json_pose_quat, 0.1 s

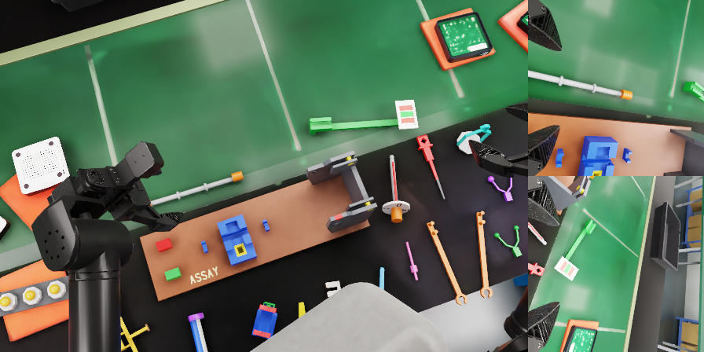R 377 -444 242, 76 32 -57, 37 -93 -4, 92. L 485 115 69, 7 -53 -84, -99 -17 2, 92. Camera 153 38 1142, 28 -9 -96, -32 -95 0
{"right": {"position": [0.377, -0.444, 0.242], "rotation": [0.102, -0.871, -0.156, -0.454], "gripper": 0.092}, "left": {"position": [0.485, 0.115, 0.069], "rotation": [0.189, 0.735, -0.617, 0.207], "gripper": 0.092}}

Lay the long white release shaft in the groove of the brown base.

{"left": {"position": [0.491, 0.119, 0.052], "rotation": [0.141, 0.710, -0.675, 0.142]}}
